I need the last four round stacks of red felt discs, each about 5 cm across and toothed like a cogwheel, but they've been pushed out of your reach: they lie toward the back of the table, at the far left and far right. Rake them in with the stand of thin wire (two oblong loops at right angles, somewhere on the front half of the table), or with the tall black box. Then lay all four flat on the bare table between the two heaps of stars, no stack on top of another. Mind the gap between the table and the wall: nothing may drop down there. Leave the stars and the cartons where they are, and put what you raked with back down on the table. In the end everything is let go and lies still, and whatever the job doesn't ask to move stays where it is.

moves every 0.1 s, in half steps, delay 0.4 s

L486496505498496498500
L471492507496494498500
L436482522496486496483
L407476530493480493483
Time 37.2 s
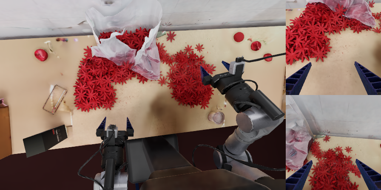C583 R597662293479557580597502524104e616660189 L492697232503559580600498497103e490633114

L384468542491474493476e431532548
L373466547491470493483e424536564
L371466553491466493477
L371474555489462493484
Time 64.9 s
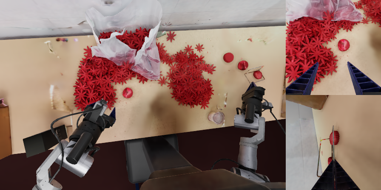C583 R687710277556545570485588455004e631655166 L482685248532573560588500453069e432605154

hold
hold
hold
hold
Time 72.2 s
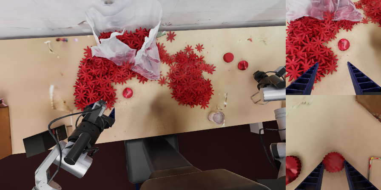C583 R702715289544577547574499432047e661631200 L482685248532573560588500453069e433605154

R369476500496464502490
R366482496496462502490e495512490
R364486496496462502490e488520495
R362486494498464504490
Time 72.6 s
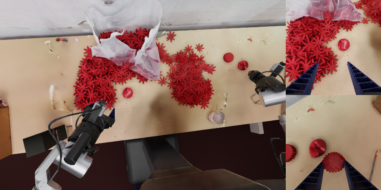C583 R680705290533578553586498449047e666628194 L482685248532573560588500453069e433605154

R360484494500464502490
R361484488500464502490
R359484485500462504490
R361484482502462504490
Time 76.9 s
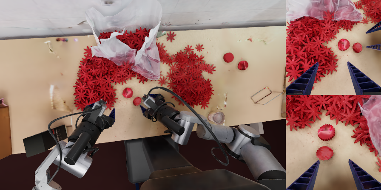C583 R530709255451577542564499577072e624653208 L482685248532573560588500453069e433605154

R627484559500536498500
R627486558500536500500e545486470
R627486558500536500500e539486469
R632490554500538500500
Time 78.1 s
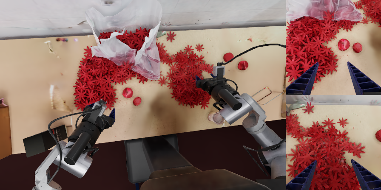C583 R610699288496577564600498509083e654641196 L482685248532573560588500453069e433605154

R643522523498536500500
R638522524500536502500
R635522522502534502500
R611518518502528500500
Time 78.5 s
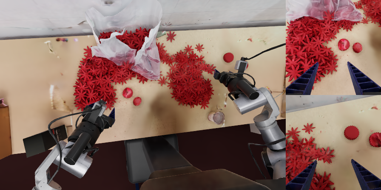C583 R639703294512577563599499483083e657639194 L482685248532573560588500453069e433605154

R589516514500524500500e488504525
R557510509500516500500
R536508505500510502500
R514504503
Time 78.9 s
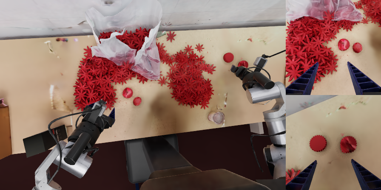C583 R670708299528576558590499457083e657638197 L482685248532573560588500453069e433605154

R504502500
hold
hold
R501512506
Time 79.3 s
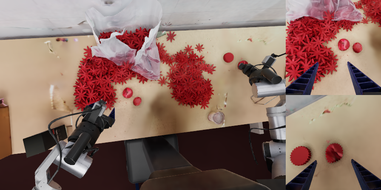C583 R678709301532577556587500450083e656638200 L482685248532573560588500453069e433605154

R505522512
R505536514
R507542517
R507540513
R507532511
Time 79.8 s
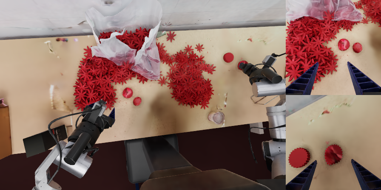C583 R679711302532577556587500450083e654638202 L482685248532573560588500453069e433605154

R505526508
R501522506
R500514502500500500460
R498506500500500500460
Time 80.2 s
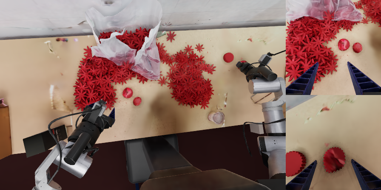C583 R681718305532577556587500450083e651639207 L482685248532573560588500453069e433605154

R498502500500498500460
R498502500500498500460
R500502498498500500460
R500502496498500500460
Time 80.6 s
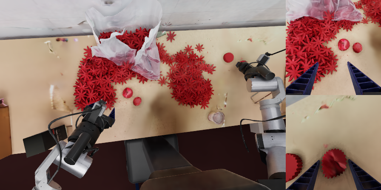C583 R682721306532576556587500450051e649639210 L482685248532573560588500453069e433605154

R500502498500500500460
hold
hold
hold
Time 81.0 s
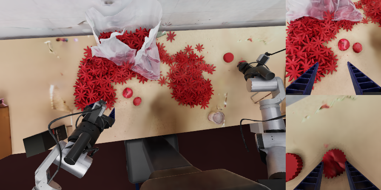C583 R682721306532577556587500450049e649639210 L482685248532573560588500453069e433605154

R496484500
R492466499
R468440499500490500490
R440428497500480500490
R406438494500472500490
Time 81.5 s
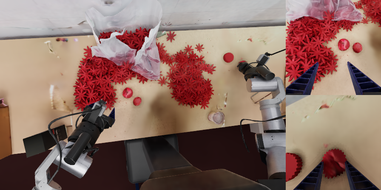C583 R681721306532577556587500450049e650639209 L482685248532573560588500453069e433605154

R383454488498466500490
R365472482498462500490
R361478480498460500490
R360482471498460502490
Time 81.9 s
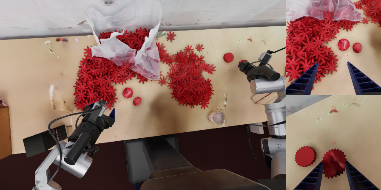C583 R670708305525577558592499461049e654638203 L482685248532573560588500453069e433605154

R362480466498460502490e490516481
R367480456498460502490e490518479
R366478452500460504490
R371478442502460502490
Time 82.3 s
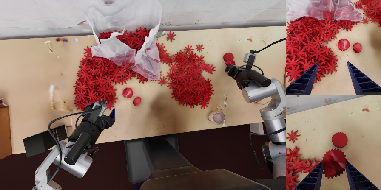C583 R641703300508579561599499488049e656639198 L482685248532573560588500453069e433605154

R371478436502462502490
R371484436500462504490
R369488440502462504490
R366496448502462502490e461530507
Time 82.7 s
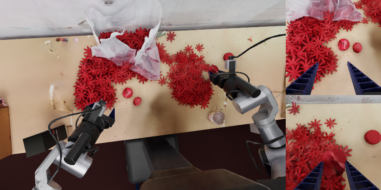C583 R617700291491579560599500514049e654641196 L482685248532573560588500453069e433605154

R362504452502462502490
R363512460502466502490
R365520464502466502490
R372528471502468500490
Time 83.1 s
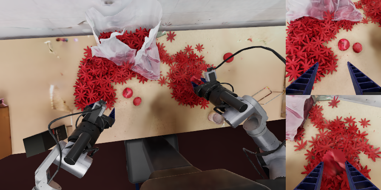C583 R587697277472579555589501545049e650645195 L482685248532573560588500453069e433605154

R380534475502470500490
R395540479502474500490
R413546482502478500490
R435548486502484500490
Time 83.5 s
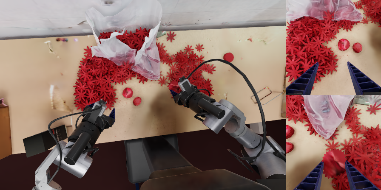C583 R559701269458578547576501565049e638651200 L482685248532573560588500453069e433605154

R453550492502488500490e462512499
R470548493500492500490
R482544494
R492534497500498498490
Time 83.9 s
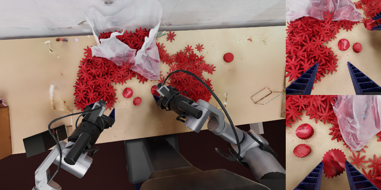C583 R539710266450577541564500577049e628654203 L482685248532573560588500453069e433605154

R496526498
R498514502500500500525
R498504502500500500525
R498500502500500500520
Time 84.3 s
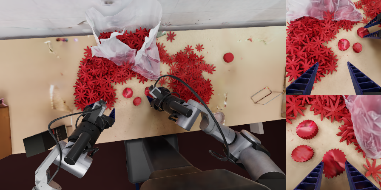C583 R535718265449576539561500579049e623655203 L482685248532573560588500453069e433605154

hold
hold
hold
R504484498
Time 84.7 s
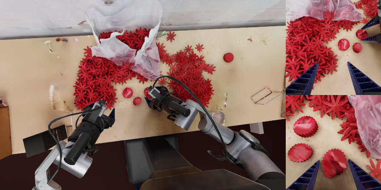C583 R535721264449577539560500580071e623656203 L482685248532573560588500453069e433605154

R510468497
R534440503500506502500
R556424507502512502500
R580426523504520502505
R597438533502526500505
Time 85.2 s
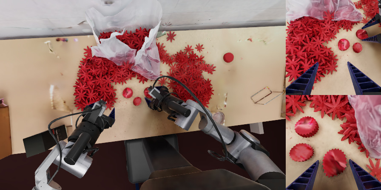C583 R535719264449577539560500580073e624655203 L482685248532573560588500453069e433605154

R615454544502532500507
R620464551502534502505
R628476552500536500505
R628478554500538500500e532488475
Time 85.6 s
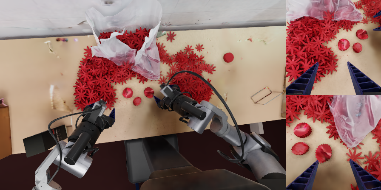C583 R549705267454577545569500572076e633653201 L482685248532573560588500453069e433605154

R628486554500538500500e524490476
R630494556500538500500
R634504556498540500500
R634508556496540500500
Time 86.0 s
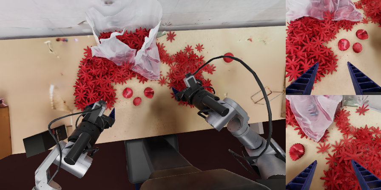C583 R574699277466576555585500553083e643649197 L482685248532573560588500453069e433605154

R632516556498540500500
R631518558500540500500
R630524554500540500500
R630524556502540498500e486504521
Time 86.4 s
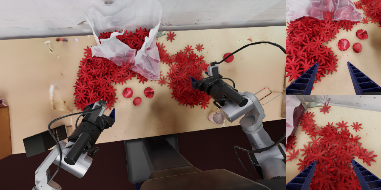C583 R601698289483577561596500527084e648647194 L482685248532573560588500453069e433605154

R624528551502538498500e482504526
R616528548500536500500
R597522539500530500500
R577516533502524500500
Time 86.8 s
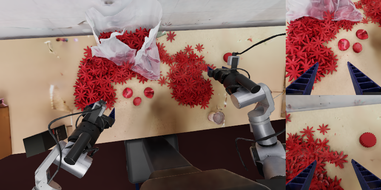C583 R628703300501577564600500498084e648646197 L482685248532573560588500453069e433605154

R550514521502516500500
R531508513500510500500
R514504505
R506498503
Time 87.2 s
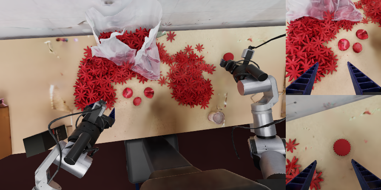C583 R652708310518576562596500473084e645645204 L482685248532573560588500453069e433605154

hold
hold
R503510508
R507520515
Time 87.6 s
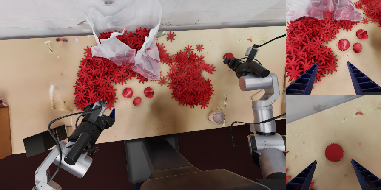C583 R656709312520576561595500469084e644645207 L482685248532573560588500453069e433605154

R507532517
R508538519
R507538517
R505532514
R501526510
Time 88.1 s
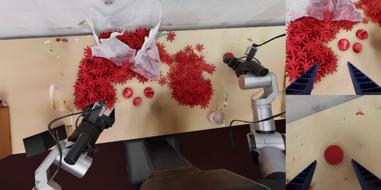C583 R657712314520576562595500469084e643644209 L482685248532573560588500453069e433605154

R501520508
R502512504500500500460
R500504502500500500460
R498502500500500500460
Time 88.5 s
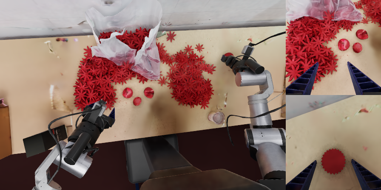C583 R658719318520576562595500468084e640643214 L482685248532573560588500453069e433605154

R498500500500500500460
R498500500500500500460
R498500500500500500460
R498500500500500500460
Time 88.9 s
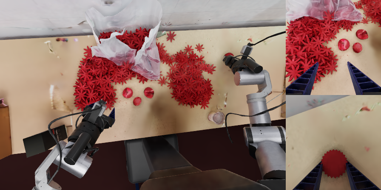C583 R659721318520576561595500468051e639643215 L482685248532573560588500453069e433605154

hold
hold
hold
R498482500
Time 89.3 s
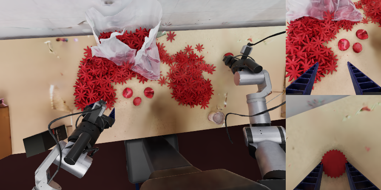C583 R658721318520576562595500468050e639643215 L482685248532573560588500453069e433605154

R496466498500498500490
R475438488502488498490
R452422474500482498490
R417432461502470500490
R396446451502462500490
R383466435500460498490
R377470435502458498490
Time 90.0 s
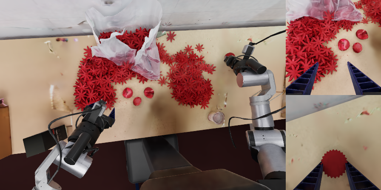C583 R654712315518577562596499473050e643644210 L482685248532573560588500453069e433605154

R376476431502458498490
R377474433504458498490
R375474433504460500490e493512465
R375474433504462500490e486516473
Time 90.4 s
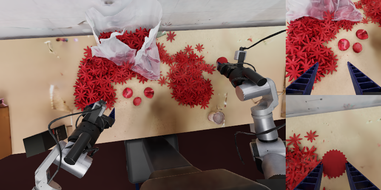C583 R632702304501576565600499500050e648645199 L482685248532573560588500453069e433605154

R374482431504462500490
R376490429502462500490
R376506425500462502490
R378516423498462502490
